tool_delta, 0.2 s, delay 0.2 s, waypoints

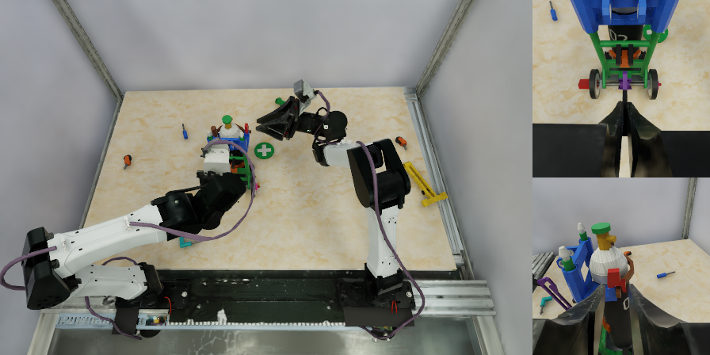R -41 705 572, -96 -26 9, 6 13 99, 24. L -139 737 411, 4 44 90, 100 1 -6, 5. Camera 946, -3 87 49, 100 4 0

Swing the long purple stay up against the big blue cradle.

R500500501500500500499 L508499497501503498496
